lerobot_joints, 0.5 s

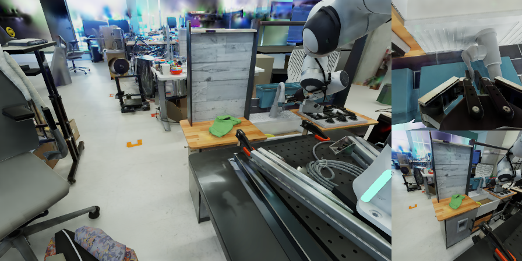R joints -10 85 -32 -59 128 138 -108, 765 -357 95, 81 8 -58, 0 99 14, 11. Camera -139 415 497, 85 -22 -49, -25 -97 0
{"j1.pos": -10.4, "j2.pos": 85.2, "j3.pos": -31.6, "j4.pos": -59.0, "j5.pos": 127.7, "j6.pos": 138.4, "j7.pos": -107.5, "grip.pos": 13}

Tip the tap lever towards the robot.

{"j1.pos": -14.7, "j2.pos": 82.6, "j3.pos": -24.9, "j4.pos": -65.5, "j5.pos": 139.1, "j6.pos": 131.6, "j7.pos": -127.3, "grip.pos": 0}
